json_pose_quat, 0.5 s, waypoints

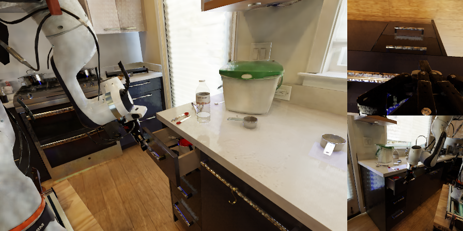R 437 104 -81, 20 -14 -97, 25 97 -8, 0. Camera 80 -479 372, 64 65 -41, 69 -72 -8
{"arm": {"position": [0.437, 0.104, -0.081], "rotation": [0.109, 0.119, 0.985, -0.056], "gripper": 0.000}}

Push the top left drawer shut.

{"arm": {"position": [0.525, 0.088, -0.082], "rotation": [0.165, 0.124, 0.978, -0.023], "gripper": 0.001}}
